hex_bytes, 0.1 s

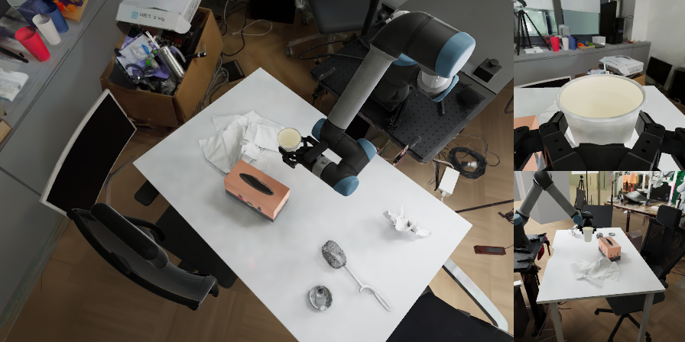R 110 1073 672, -64 23 74, 75 -1 66, 76. Camera 1288, -1 89 46, 100 1 0

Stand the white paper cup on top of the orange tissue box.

7F06A87E57F17FF8171C4
